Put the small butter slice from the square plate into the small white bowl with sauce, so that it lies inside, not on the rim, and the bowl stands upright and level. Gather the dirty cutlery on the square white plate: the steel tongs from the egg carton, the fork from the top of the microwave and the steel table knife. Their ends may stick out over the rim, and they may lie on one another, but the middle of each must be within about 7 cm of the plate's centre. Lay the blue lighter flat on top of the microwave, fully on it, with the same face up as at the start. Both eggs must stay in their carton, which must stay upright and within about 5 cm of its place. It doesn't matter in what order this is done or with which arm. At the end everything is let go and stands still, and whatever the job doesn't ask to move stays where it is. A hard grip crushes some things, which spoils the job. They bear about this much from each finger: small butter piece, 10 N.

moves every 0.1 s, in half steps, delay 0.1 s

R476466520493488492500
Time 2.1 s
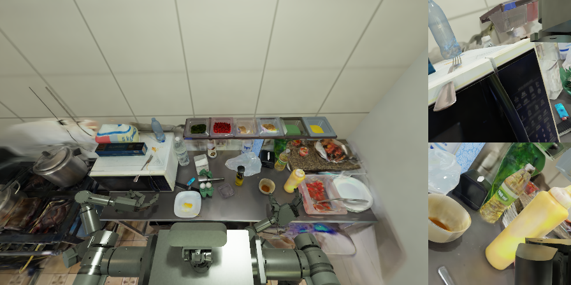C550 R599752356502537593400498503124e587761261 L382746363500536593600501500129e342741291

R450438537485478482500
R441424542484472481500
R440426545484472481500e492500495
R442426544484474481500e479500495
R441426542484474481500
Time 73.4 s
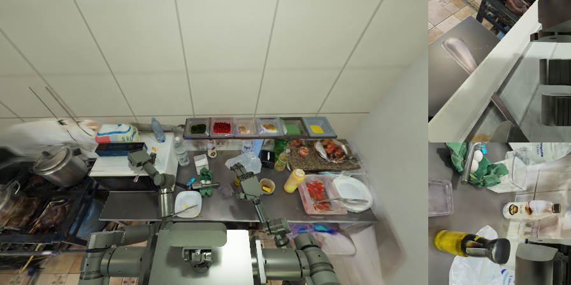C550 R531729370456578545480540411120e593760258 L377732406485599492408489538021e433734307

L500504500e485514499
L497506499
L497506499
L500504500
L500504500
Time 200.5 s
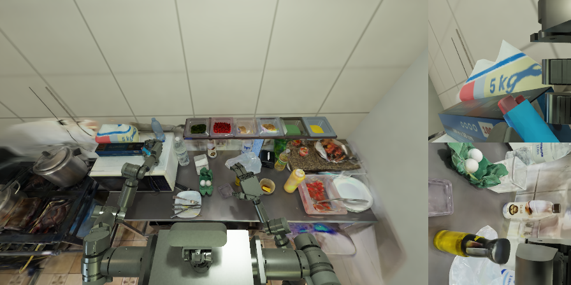C550 R531729370456578545480540411122e593760258 L378724434402508516516492598030e366730325

hold
hold
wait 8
L496496500501500485500
L494492500498500468500
L494492500499500464500
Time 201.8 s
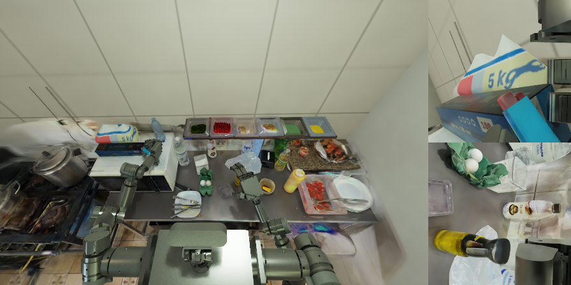C550 R531729370456578545480540411122e593760258 L378725434403516516515491598036e365729325

L491490499501500463500
L491492499499500464500
L494494500499500464500
L496496500498500468500
L496498500499500475500
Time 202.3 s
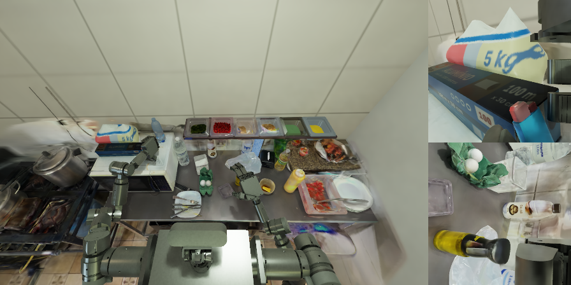C550 R531729370456578545480540411122e593760258 L376722434414548516511487599036e361728325

L496496500500500477500
L496498500500500477500
L496498500500500477500
L494498500499500475500
L496498501501500485500
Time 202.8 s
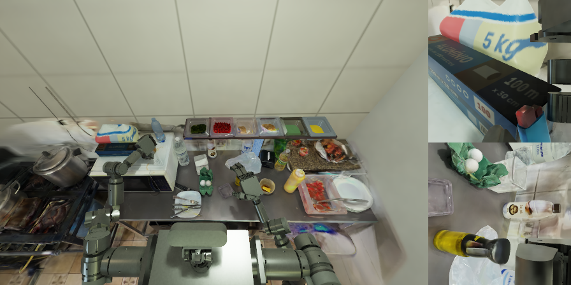C550 R531729370456578545480540411122e593760258 L375722434427567515508486599036e359728324

hold
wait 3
L498502501
hold
L497502503
L497502503
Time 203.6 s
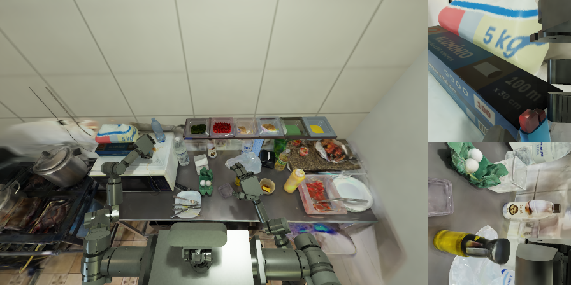C550 R531729370456578545480540411122e593760258 L374722434430570515507485599036e359728324

hold
hold
L500502500500500500492
L500500500501500502492
hold
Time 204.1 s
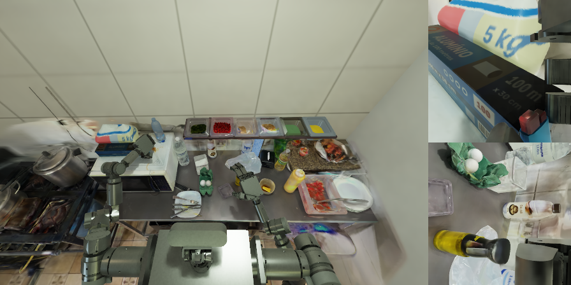C550 R531729370456578545480540411122e593760258 L374722434430570515507485599029e359728324

hold
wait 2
L500500500500500500493
L500500500500500500493
hold
hold
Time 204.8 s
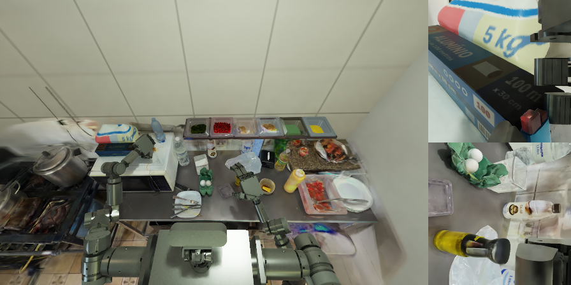C550 R531729370456578545480540411122e593760258 L374722434430570515507485599022e359728324

hold
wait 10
L508498499500500511500
L515496499500500523500
L519496499502500532500
L522496500500500534500
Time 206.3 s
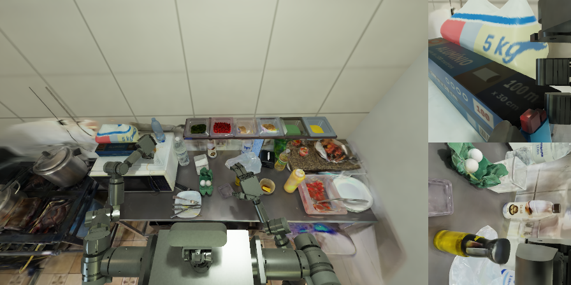C550 R531729370456578545480540411122e593760258 L375721434422561516508485599023e360728325

L523498500500500534500
L523496500502500533500
L522500500500500534500
L525502499500500534500
L523502500502500532500
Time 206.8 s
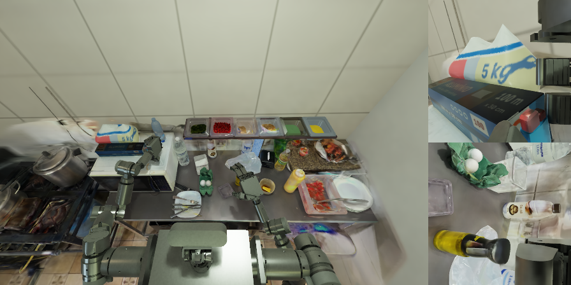C550 R531729370456578545480540411122e593760258 L381721434406532516513488598023e366728327

L522504500500500528500
L513504499499500515500
L513506499500500511500
L515506501501500515500
L513504499500500511500
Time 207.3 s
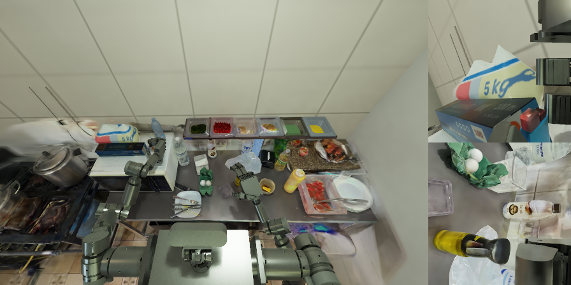C550 R531729370456578545480540411122e593760258 L386721434402512516515490598023e371729328

L510506498
L511508500
L513508499
L508506499
L506506500500498496500
